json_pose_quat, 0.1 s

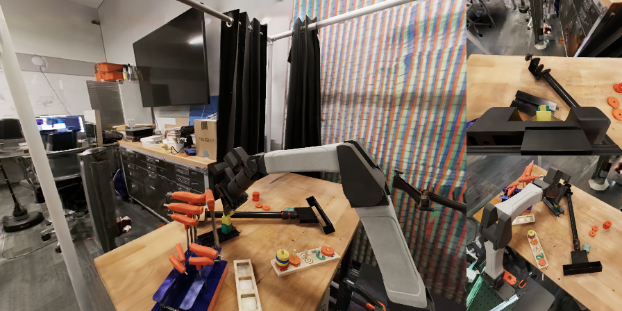R 514 35 104, 68 4 -74, 6 -100 0, 28. Camera 62 454 470, 69 -68 -24, -71 -71 -2
{"arm": {"position": [0.514, 0.035, 0.104], "rotation": [0.011, -0.931, -0.030, -0.364], "gripper": 0.028}}

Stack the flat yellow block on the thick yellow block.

{"arm": {"position": [0.523, 0.036, 0.097], "rotation": [0.011, -0.925, -0.030, -0.379], "gripper": 0.017}}
